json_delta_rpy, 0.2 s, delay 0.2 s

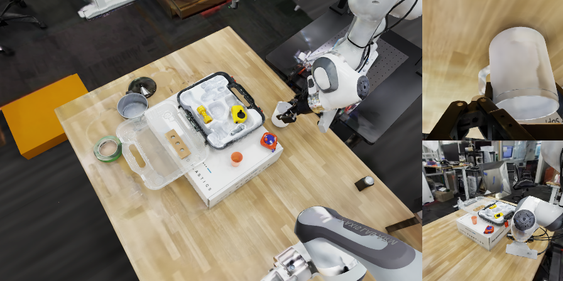R 376 -16 65, 16 -53 -83, 96 29 -1, 67. Camera 1001 268 1027, -30 -34 -89, -75 66 0

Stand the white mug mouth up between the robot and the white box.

{"arm": {"grip": 1.00}}
